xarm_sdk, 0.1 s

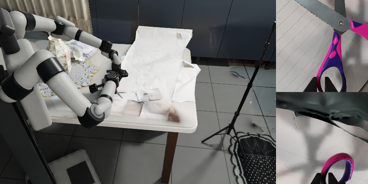R 374 2 52, 5 27 -96, 21 94 28, 6. L 444 55 52, -24 -34 -91, -97 0 26, 7. Camera 23 -939 985, 37 64 -68, 87 -50 0
right.set_servo_cartesian([374.3, 2.2, 52.0, 164.0, -0.7, 167.5])
right.set_gripper_position(57)
left.set_servo_cartesian([444.1, 55.2, 52.4, 164.3, -19.2, -84.5])
left.set_gripper_position(63)

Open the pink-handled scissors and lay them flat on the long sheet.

right.set_servo_cartesian([372.6, 5.8, 40.3, 164.9, -0.3, 166.9])
right.set_gripper_position(0)
left.set_servo_cartesian([441.2, 61.6, 42.8, 164.1, -19.7, -87.0])
left.set_gripper_position(0)
